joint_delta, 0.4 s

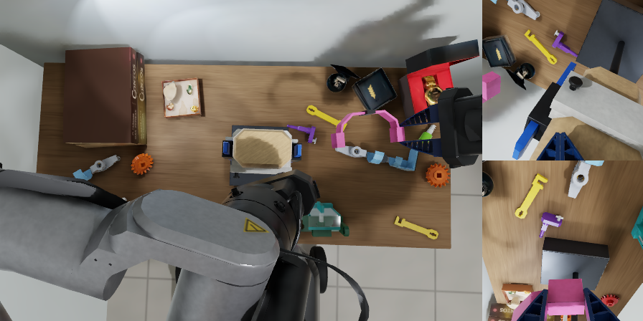R joints -45 -79 28 -92 -106 83 14, 381 -269 257, 4 44 -90, -99 -11 -9, 26. L joints -108 48 -67 -128 85 78 139, 300 -37 340, 31 -27 -91, -29 89 -36, 0. Camera 292 5 858, 6 4 -100, 1 -100 -4

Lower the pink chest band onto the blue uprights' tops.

R373503432456442587670487
